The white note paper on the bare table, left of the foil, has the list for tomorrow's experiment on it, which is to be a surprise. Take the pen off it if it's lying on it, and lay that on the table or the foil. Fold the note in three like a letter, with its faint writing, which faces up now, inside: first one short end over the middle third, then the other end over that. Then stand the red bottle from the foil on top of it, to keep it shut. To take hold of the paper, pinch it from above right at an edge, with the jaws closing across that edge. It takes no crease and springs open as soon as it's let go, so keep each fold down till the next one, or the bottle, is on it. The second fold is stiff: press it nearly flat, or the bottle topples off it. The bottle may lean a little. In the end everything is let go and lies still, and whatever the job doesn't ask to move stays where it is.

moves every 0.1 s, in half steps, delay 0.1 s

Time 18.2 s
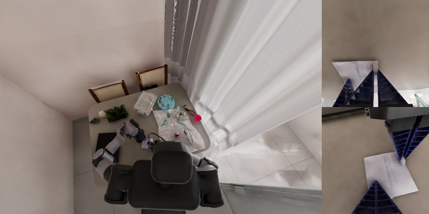C562 R469809315425563519525500597000e574748266 L461809333526597498507500600008e404732280

R502506496 L498472500
R504506496 L498474498
R504504496 L496480496
R504504496 L496482494
R504506496 L496490498
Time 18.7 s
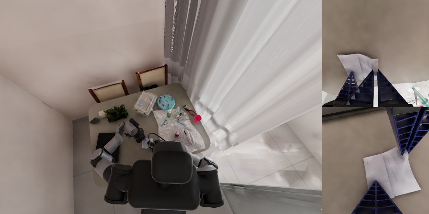C562 R469809315425563519525500597000e574748266 L461803332526597498507500600008e403731280

R504506496 L498496500
R502504496
R502504496
R502504498
R502504498
R502504498
R502504498
R502504498
R502504498
R502504498
R502504498
R502504498
R502504498
R502504498
R502504498
R502504498 L498494494
R502504498 L499486488
R502504498 L499484480
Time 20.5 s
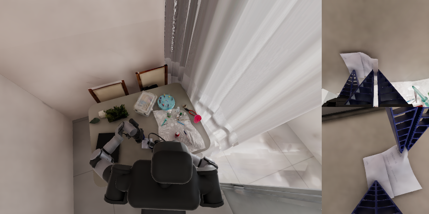C562 R469809315425563519525500597000e574748266 L460801331526597498507500600008e401730279

R502504498 L499486476
R502504498 L499486474
R502504498 L501490480
R502504498 L501496478
R502504498 L499500472
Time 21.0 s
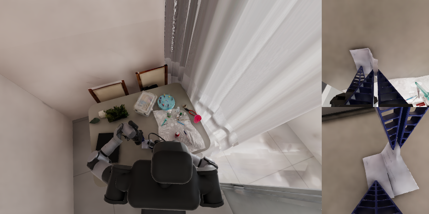C562 R469809315425563519525500597000e574748266 L460798325526597499507500600008e398729276

R502504498 L499502468
R502504498 L501502476
R506502496 L501506476
R508500496 L499510472
R508498496 L501510474
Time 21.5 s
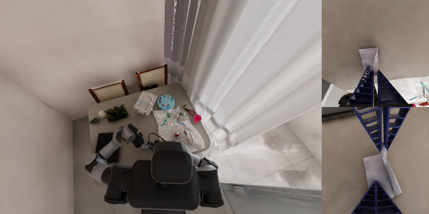C562 R469809315425564519524500597000e575748266 L459799320526597499507499600008e396729272

R516498495 L501508484
R526496493 L501506488
R530494493 L501508488
R528494493 L499508488
R526492495502500500514 L499508488
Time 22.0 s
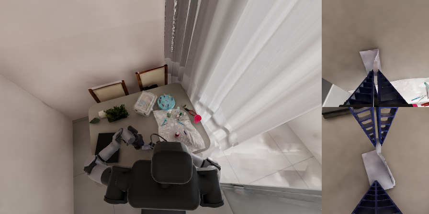C562 R474808312425564518524501597000e579747264 L460800317526596499507499600008e395729270

R528492495502500500505 L498508490
R530494495 L498510492
R526492497 L498510490
R514488503 L498508490
R510484506502502502512 L499512486
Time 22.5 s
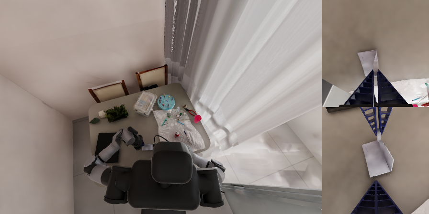C562 R482809310426565518524500597001e585745262 L459800317526596500507498600008e395729269

R508478506502502502512 L499516484
R508476506502502502507 L499518482
R504480506 L499520482
R502482508502500504513 L499524480
R502482508502500504513 L499528478
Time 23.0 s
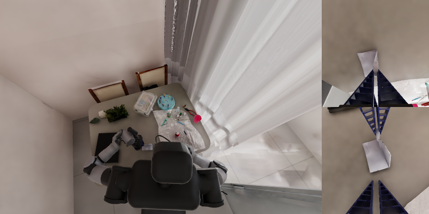C562 R484806309426565517524501597018e588744261 L459801317526596501507497600008e395729268

R501482512504502502507 L499532478
R500480510 L499534476494500502493
R502484508 L499536476494500502493
R502484508 L499540474494500502493
R498486508 L501540474494500502493
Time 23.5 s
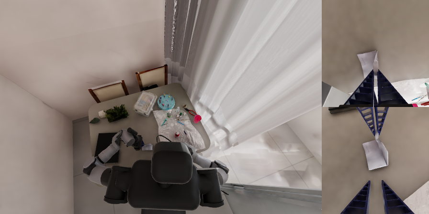C562 R486804309426565518524500597025e589743260 L459801317527596502506496600008e395729267

R496486508502500502506 L501542474492502502493
R498486508502500502506 L501544474492502502493
R498486510 L501548474492500502493
R498486510 L501550474492500502493
R498486510 L501552474492500502493
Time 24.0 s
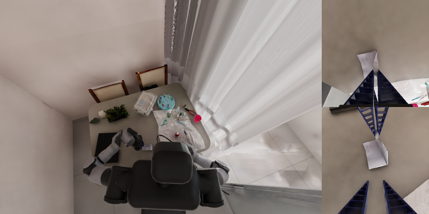C562 R486804309426565518524500597030e590743260 L459801317527596502507496600008e394729267

R498486508 L501556472492500502493
R498486508 L501558472494500502493
R498486510 L501558472494502502493
R498490510 L503560472492502502493
R500500500500500500500 L500500500500500500493
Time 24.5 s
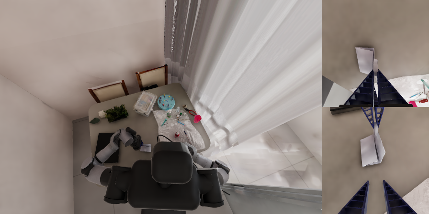C562 R487803309427565518524500597030e591742260 L458802316526597501506497600008e393727267

L500500500500500500492
R498496502 L503508530512504501493
R496494506 L509526486
R496494506 L506502494
R498494504 L506502496
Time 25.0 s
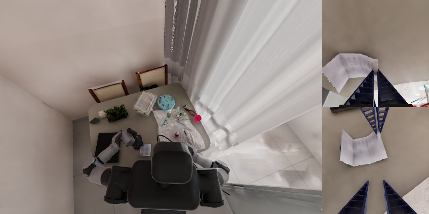C562 R487804308427566517524501597030e591742260 L457803318525597504506495600008e394729267

R498494504 L506502496
R498496504 L506502496
R500498504 L506500496
L504500498
hold
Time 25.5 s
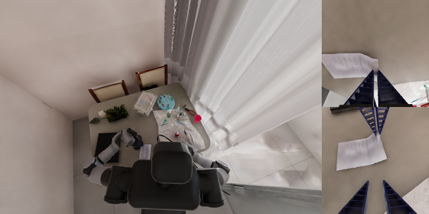C562 R487803309427565518524500597030e591742261 L458803318526597503507495600008e395729267

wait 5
R500498506 L498502508498496500493
R499496514 L497506514498494500493
R501496522500498500489 L495508522498490500492
R501496526500498500489 L495508528496488500493
R503496528500498500493 L493508530496488500492
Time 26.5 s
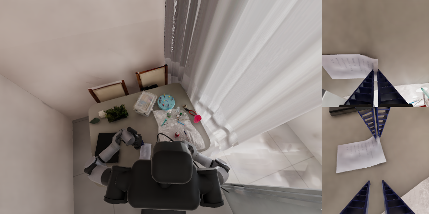C562 R486802313426565517523500597021e590741264 L457804321526597502501497600008e396730268

R501498518 L493504522498492500492
R501498518502498500492 L495504520498492500492
R501498522500498500492 L495506526498490500492
R501496528500498500495 L493508530498488500492
R501498518 L495504520498492500492
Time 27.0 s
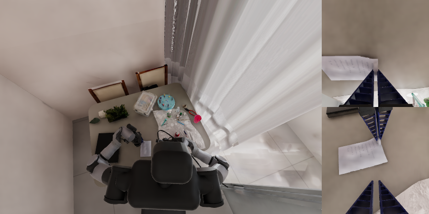C562 R487801318425565516521500598012e590740269 L456806327526597502493499600008e399732272

R501498518500500500495 L497506518
R499496522 L497510520498496500492
R499494528502498500500 L495512520
R499494522502498500496 L497510516
R501496520 L497508512
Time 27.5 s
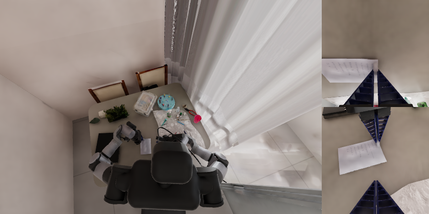C562 R487800324425564516520500598000e589739273 L455808332526597502490501600008e401732275

R499498512 L500504506500498500518
L500500502500498500518
L500496502500500500514
L500494502
L500488498
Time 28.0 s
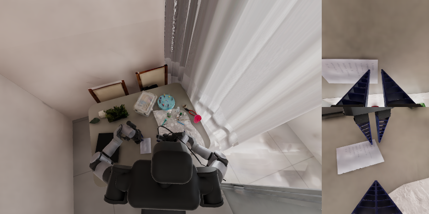C562 R487800326425564516520499598000e589738274 L456809332526597502490501599025e401732275

L500482494
L501484486
L501488478
L503490474
L503490476
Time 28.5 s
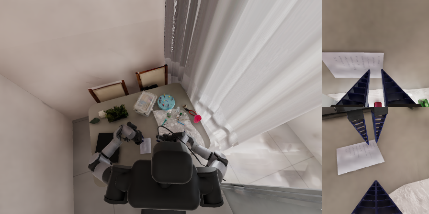C562 R487800326425564516520499598000e589738274 L458805328526596502490501599025e400732273

L503490474
L499494484
L499496484
L499496480
L503496474
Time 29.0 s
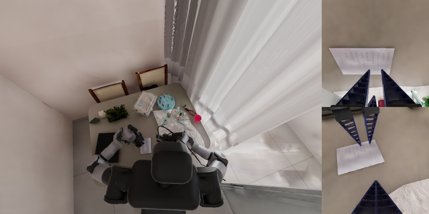C562 R487800325425564516520499598000e589738274 L459803323527596502490501599025e398732270

L503496472
L503494472
L503496472
L503496474
L503498474
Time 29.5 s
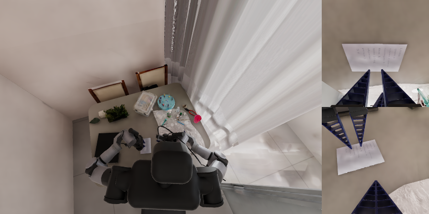C562 R487800325425564516520499598000e589738274 L462802316527596502490501599025e397732266

L501498474
L501498474
L501496478
L501498480
L501498482
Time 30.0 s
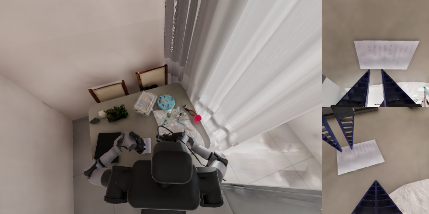C562 R487800325425564516520499598000e589738274 L463801310527596502490501599025e396732263

L501498484
L499498486
L499500486
L499500488
L498500490
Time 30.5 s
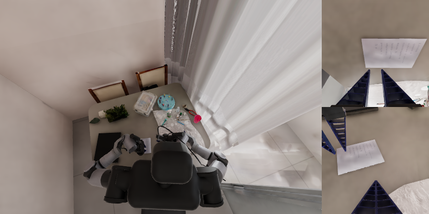C562 R487800325425564516520499598000e589738274 L464800307527596502490501599025e395732261

L496500492
L496500492
L496500492
L498500492
L498500492
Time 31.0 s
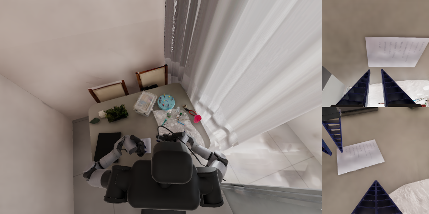C562 R487800325425564516520499598000e589738274 L465800305527596502490501599025e395732260

L498500492
L496500492
L496500494
L496500494
L498500492
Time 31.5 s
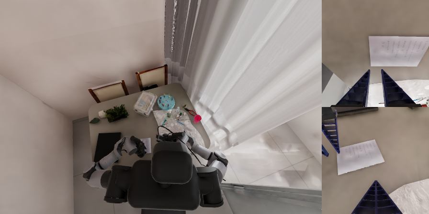C562 R487800325425564516520499598000e589738274 L465800304527596502490501599025e395732259

L498500492
L498500492
L496500494
L496502496
L496502498
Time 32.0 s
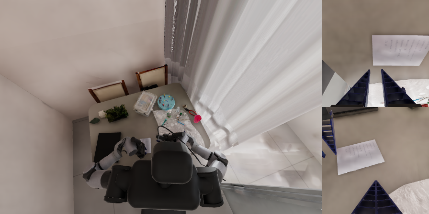C562 R487800325425564516520499598000e588738275 L466799302527596502490501599025e395732258

L496502498
L496502500
L496500500
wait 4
R488502503 L496510500
R478506507 L492518498
R474508509 L490522498500502500500
R486506503 L494514498
R484506505 L496512498
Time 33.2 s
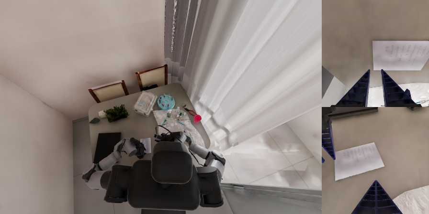C562 R482800327425564516520500598000e584740276 L464803302526597502490501600025e394732256

R478508507 L498514500
R474508509 L498516498
R476508509 L498516498500502500500
R476508509 L500516498
R474508509500502500500 L500516500
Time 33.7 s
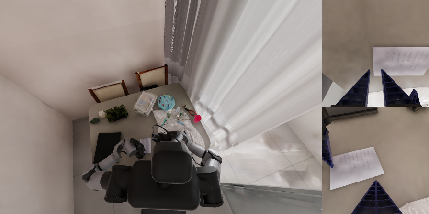C562 R476802329425564515520500598000e579741279 L462806302525597502491500600025e395732256

R476506509 L500514498
R476506507 L500512498
R476508509 L502510498
R474508509 L504508500
R486506507 L504506500
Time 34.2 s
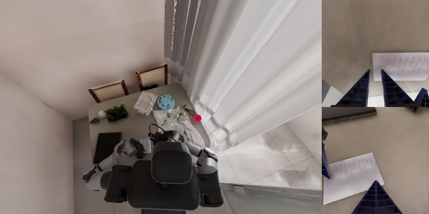C562 R470804331425564516521500598000e573742281 L462809301525597502491500600025e395732255

R496502504 L504502500500502498475
L504500500500502498475
L504500500500502498488
L504500500500500500492
L502500500500500500492
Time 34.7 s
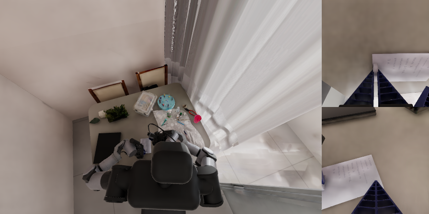C562 R469804332425564516521500598000e571742281 L462810301526597502492500600008e395732255

L502500500500500500492
R500512500 L502488500
R500524500 L502478500
R500520498 L500484502
R500516498 L498482506
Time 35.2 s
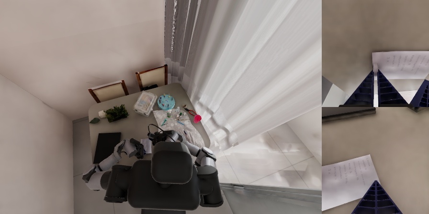C562 R469807332425564516521499598000e570742281 L463807301526597502492501600008e395732256

R500516498 L498476508500502500492
R500520498 L497472514
R500518498 L495476512
R500510498 L497480516
R504508496 L497480522500502500492
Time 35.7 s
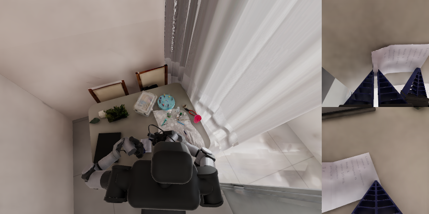C562 R468809332425563517521499598000e569743281 L463801304527596501494501600008e394731259

R504508496 L497480526
R504508494 L495484524
R504508494e506494506 L495490524502502502492
R504508496e508494508 L495494530
R504506496 L497496532
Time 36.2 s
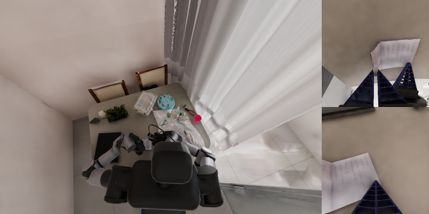C562 R468809332424563517521499598000e570742281 L462798309526597501495500600008e394730263

R504506496 L499496526500502500492
R504506494 L499502524
R504506494 L497508528
R504506496 L497512528500502500492
R504506496 L499510524
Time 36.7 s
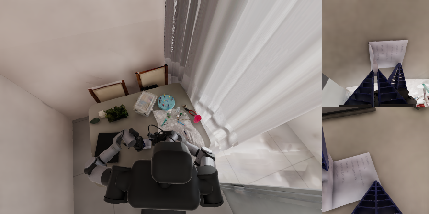C562 R468809332425563517521499598000e570742282 L462799317526597501497500600008e396731268

R504506496 L499516518
R504506496 L501522518
R504506496 L499524518500502500492
R504506496 L499518514
R504498496 L500520508
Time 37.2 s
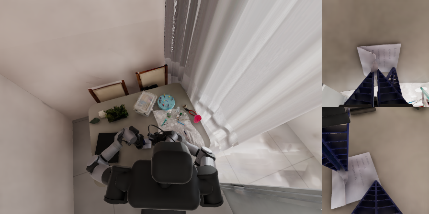C562 R468809332425563517521499598000e570742282 L462804320527596500498500600008e398732270

R504490496 L500526508
R502488498 L500524506
R498478498 L500518504
R496470496e514492507 L500512504
R494464498e514492507 L500512500
